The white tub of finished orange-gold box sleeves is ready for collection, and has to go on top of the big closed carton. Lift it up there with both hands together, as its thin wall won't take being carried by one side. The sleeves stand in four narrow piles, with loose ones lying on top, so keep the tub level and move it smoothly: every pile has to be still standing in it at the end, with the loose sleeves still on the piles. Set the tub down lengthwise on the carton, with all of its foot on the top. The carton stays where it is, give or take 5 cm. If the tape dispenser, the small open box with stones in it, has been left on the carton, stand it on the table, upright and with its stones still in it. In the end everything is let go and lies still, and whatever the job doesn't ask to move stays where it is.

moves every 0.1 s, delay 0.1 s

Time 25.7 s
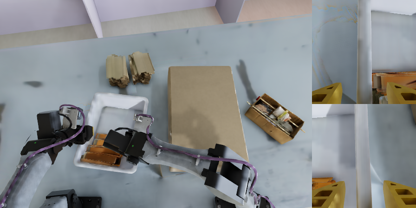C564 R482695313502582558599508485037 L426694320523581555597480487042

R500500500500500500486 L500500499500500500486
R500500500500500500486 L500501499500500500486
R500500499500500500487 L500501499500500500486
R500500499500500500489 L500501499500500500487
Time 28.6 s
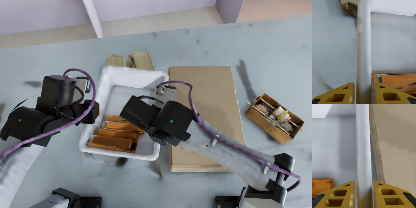C564 R503651316503582557599506486014 L447649322519582555598485488015

R538479505501495503490 L541482501500496496490
R539480508503495503490 L541482503502496496490
R538483509503495503490 L541484504503495496490
R536484509503495504490 L539485504503495496490
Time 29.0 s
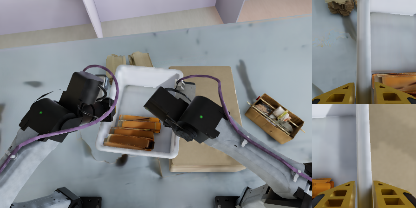C564 R516649317503584555599504488014 L461648322519583553598484490015

R538485510504495504490 L541486505503495497490
R539486510504495504490 L542486506504496497490
R537486510504496505490 L540486506504496497490
R537486510505495504490 L541486506504496497490
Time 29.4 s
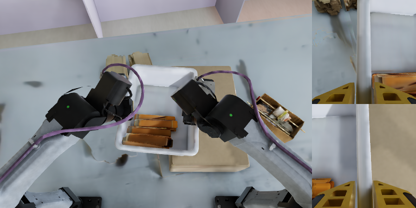C564 R530649319502584554599504490014 L474648323518583552598484492015

R538487510505495505490 L541486506504496497490
R536487509505495505490 L540486506505496497490
R537486509505495504490 L541486505505496497490
R537486510505495504490 L540486505505496497490
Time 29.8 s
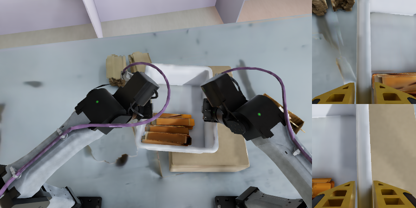C564 R544649321501585553600504491014 L488648324517583552598483494015

R534486509505495504490 L538486505504496498490
R536487509506495504490 L539487505504496498490
R533488509506495504490 L536487505504496498490
R527487508506495504490 L530487504505496498490
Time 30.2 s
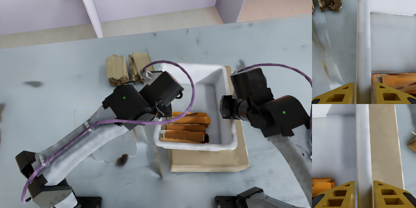C564 R557649323499585552600505493014 L501648325516584553599484495015

R521489508507495504490 L524489503505496498490
R516490508507495504490 L519490503505495498490
R514491507507496504490 L517491504505496498490
R511488506507496503490 L514490504505497497490
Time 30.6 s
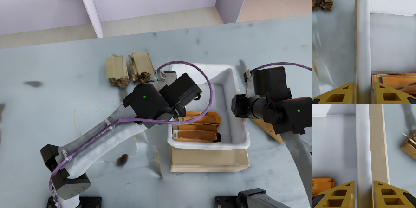C564 R565651324497586551600506495014 L509650326515584553599484497015

R507489506508497503490 L510491504505497497490
R504490505508497503490 L507492504505497498490
R504491505508498503490 L507493505505498498490
R504490505508498503490 L508493505505498497490
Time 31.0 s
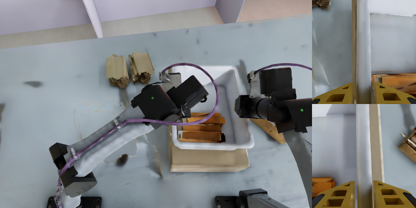C564 R568653325496586550600507496014 L512652325514584553599485498015

R504488506509498503490 L507491506506498497490
R503488506509498502490 L506492506506498497490
R502488505509498502490 L506493506506498496490
R502487505508499502490 L505493507505498496490
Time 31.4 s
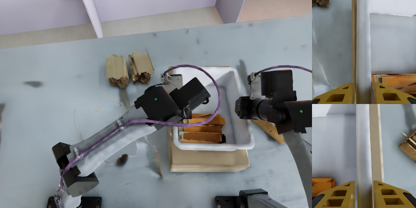C564 R569655325495586550600508496014 L513653325513584553599485499015

R502485505508499501490 L505492506505498496490
R501484504508499502490 L504490506505499496490
R501484504508499502490 L504490506505499496490
R501484504508499502490 L504490505505499496490
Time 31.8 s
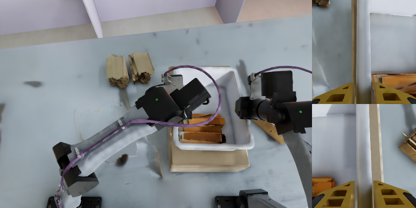C564 R569656325495586551600508496014 L513653326513584553599486499015

R501484504508499502490 L503489505505498496490
R500484504508499502490 L503489505505498496490
R498486504507499502490 L501490505504498497490
R496489504505499502490 L498492504503498497490
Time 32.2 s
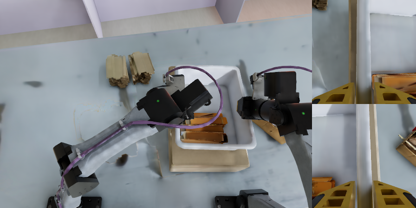C564 R571654325496585553600507496014 L515653326514582555599484498015

R495491504504498502490 L498493502
R495492503503498502490 L498495501
R495493502503499502490 L498495500
R495494502502499502490 L499496500
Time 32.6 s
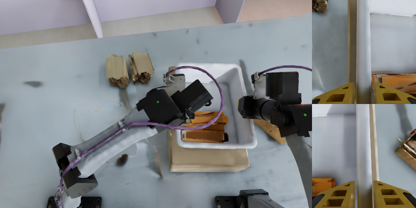C564 R571653326496584555600507497014 L515652326515581557599484498015

R496495501 L499497500
R498497501 L499498500
R498497501
R498498501
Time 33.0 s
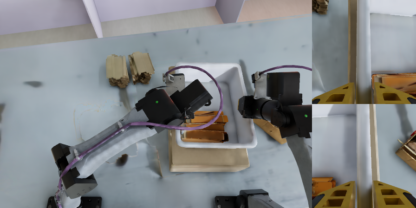C564 R571652326495583556600508497014 L515651326515581557599483498015

R499498501
hold
hold
hold
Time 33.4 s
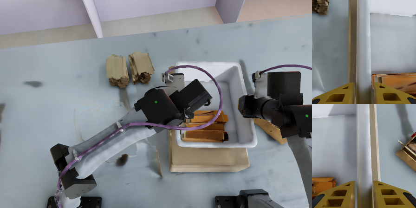C564 R571651326495582557600508498014 L515651326515580558598483498015

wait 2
R499504500 L501504500
R499506500 L501505500
R499511500 L502510500
R499516500 L502514500
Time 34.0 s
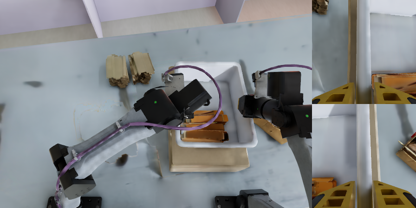C564 R571651326495582557600508498014 L515651326516580558598482498015

R500515500 L502513500
R500515500 L502512500
R500513500502501501490 L503510501
R500513500 L503510501
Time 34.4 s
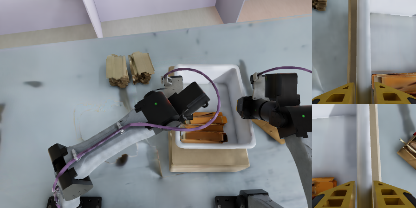C564 R570655326494583555600508498014 L514654326516581557598482499015

R500512500 L503509501
R501510501 L504508501
R501510501 L504509501502501501490
R502511500 L504510501
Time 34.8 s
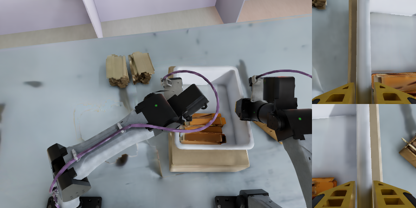C564 R570657326494582557600509498014 L514656326516581557598482499015

R501511500 L504509501
R501511499 L504509501
R501511499 L504508501
R502511499 L504508500
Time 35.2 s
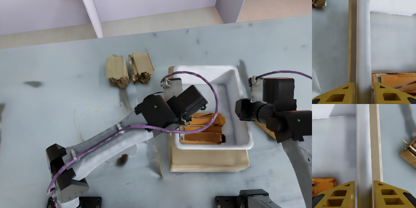C564 R570657326494581558600509498014 L514657326516580558598481499015

R502510498 L504508500
R501510498 L504508500
R501510498 L504507500
R501510498 L504507500
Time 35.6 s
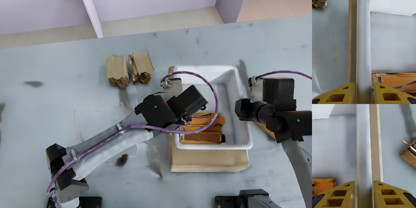C564 R570658327493581558600509498014 L514657326516580558598481499015

R502509498 L504507500
R502507498 L504506500
R502507498 L504506500
R502506498 L503506500
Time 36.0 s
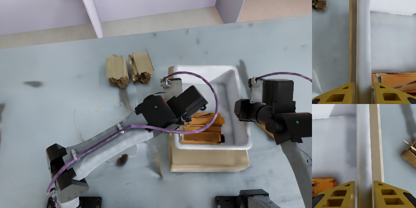C564 R570658327493580559599510498014 L514657326516580558598482498015

R502506498 L503505501
R502506498 L502505501
R501506497 L502505501
R501505497 L502505501
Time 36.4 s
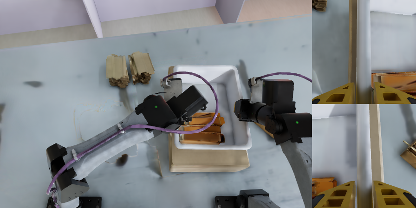C564 R570658327493580559599510498015 L514657327516580558598482499015

R501505497 L502504501
R502505497 L502504500
R501505497 L502504500
R503503497 L500503500
R505502497 L498501500
R504501497498500499540 L498501500500500500540
R502502497498500499540 L499501499500500500540
